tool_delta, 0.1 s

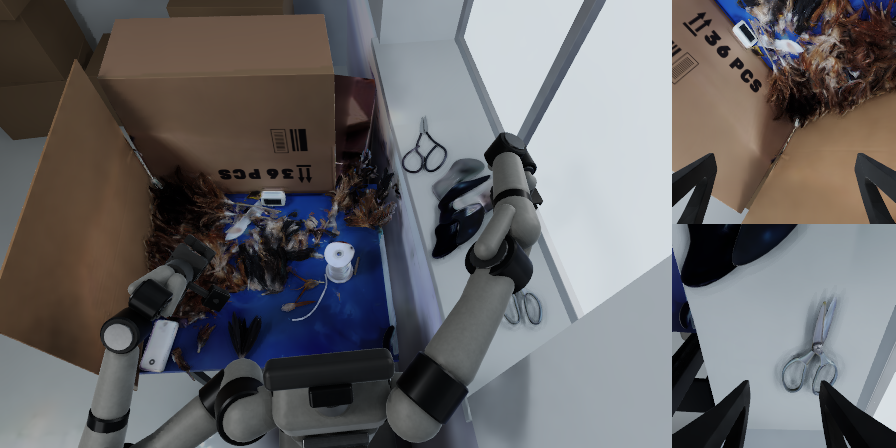R 410 867 562, 1 100 -9, 99 0 13, 43. L -326 805 409, -6 77 63, -60 47 -64, 89. Camera 1282, -1 85 53, 100 1 0

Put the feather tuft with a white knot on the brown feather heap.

R500500500500500500501 L495520534485510479500
